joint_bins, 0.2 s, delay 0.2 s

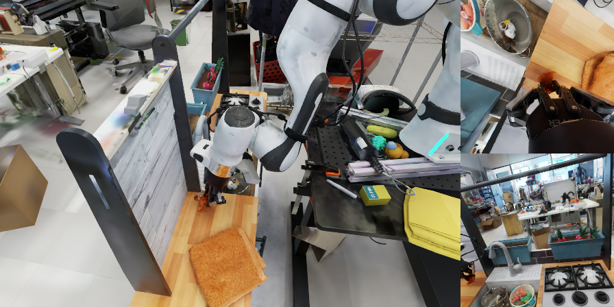R joints 19 60 -2 -99 -32 172 20, 630 224 158, 26 -1 -97, -46 88 -13, 34. Camera 477 712 826, 13 -72 -68, -98 -18 1

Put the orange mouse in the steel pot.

104 133 139 128 134 118 115 0
